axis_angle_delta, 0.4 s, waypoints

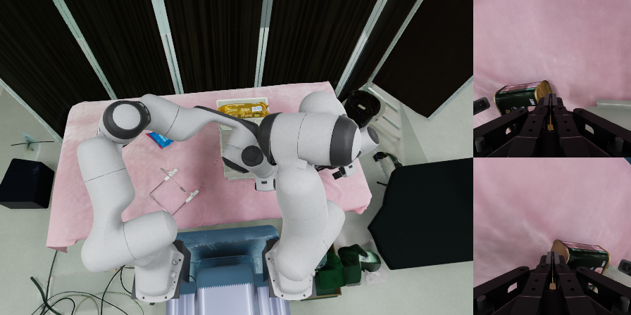R 336 -370 64, 1 42 -91, -45 81 37, 1. L 310 -222 68, 17 -39 -91, 13 92 -37, 1. Camera -161 -29 1145, 47 -2 -88, -2 -100 1

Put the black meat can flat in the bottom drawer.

right position: 0.0 0.8 -1.5; rotation: -0.90 -0.43 -0.06 0.2; gripper: 0.0
left position: 0.2 -1.0 -1.5; rotation: -0.94 -0.28 -0.20 0.1; gripper: 0.0
